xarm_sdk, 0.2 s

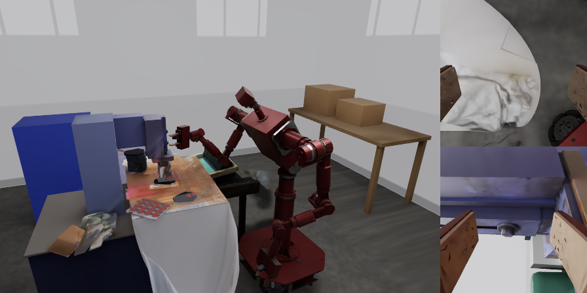R 706 -230 227, 86 50 8, 7 4 -100, 50. L 432 396 -396, 34 -1 -94, 0 -100 1, 74. Base. Head -22 55. Camera 1134 1385 788, -40 -85 -34, -91 42 0
right.set_servo_cartesian([705.9, -230.0, 226.9, -85.4, 0.1, -60.0])
right.set_gripper_position(571)
left.set_servo_cartesian([432.3, 395.6, -395.7, 179.2, -20.2, 0.0])
left.set_gripper_position(850)
base.move(0.0, 0.0, 0.0)
head.move(-22.1, 55.0)

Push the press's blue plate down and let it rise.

right.set_servo_cartesian([695.4, -239.4, 236.8, -83.0, 0.5, -58.4])
right.set_gripper_position(755)
left.set_servo_cartesian([432.2, 395.5, -395.8, 179.2, -20.1, 0.0])
head.move(-21.9, 54.9)
